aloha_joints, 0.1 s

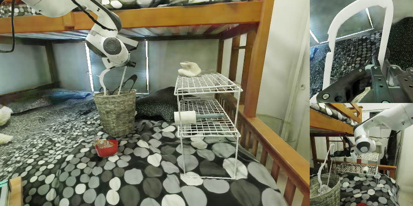R joints 37 18 -9 -101 116 151 76, 690 425 434, 57 78 -27, 70 -63 -33, 10. Camera 217 -492 503, 57 77 -29, 80 -60 -2
[0.645, 0.322, -0.161, -1.758, 2.029, 2.641, 1.326, 0.11]

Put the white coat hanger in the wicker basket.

[0.655, 0.455, -0.158, -1.622, 1.949, 2.712, 1.448, 0.00]
